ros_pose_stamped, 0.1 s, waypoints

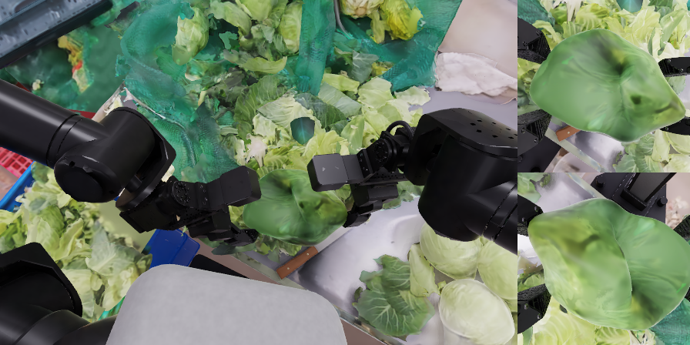R 377 -74 151, -13 16 -98, 82 58 -1, 56. L 279 69 152, 33 -43 -84, -79 -61 0, 56. Camera 162 -2 813, 30 14 -94, 43 -90 0
right_pose: {position: {x: 0.3768, y: -0.0741, z: 0.1514}, orientation: {x: -0.459, y: -0.882, z: -0.042, w: 0.098}}
right_gripper: {position: 0.0558}
left_pose: {position: {x: 0.2794, y: 0.0694, z: 0.1520}, orientation: {x: 0.861, y: -0.424, z: 0.251, w: 0.127}}
left_gripper: {position: 0.0557}

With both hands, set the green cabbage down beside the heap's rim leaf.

right_pose: {position: {x: 0.3879, y: -0.1021, z: 0.1573}, orientation: {x: -0.391, y: -0.913, z: -0.043, w: 0.111}}
right_gripper: {position: 0.0540}
left_pose: {position: {x: 0.2869, y: 0.0087, z: 0.1603}, orientation: {x: 0.879, y: -0.375, z: 0.273, w: 0.114}}
left_gripper: {position: 0.0542}
